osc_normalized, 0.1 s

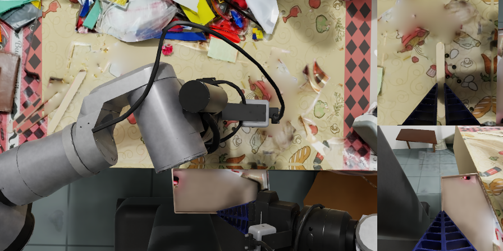R 115 -87 -3, 1 85 -53, 100 -1 0, 2. L 307 -76 13, 0 -37 -93, -100 0 0, 13. Camera 302 -2 715, -2 -3 -100, 1 -100 3

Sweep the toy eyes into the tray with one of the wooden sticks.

[0.000, 0.000, 0.000, 0.000, 0.000, 0.000, 1.00, -0.112, 0.002, 0.001, 0.000, 0.000, 0.000, 1.00]
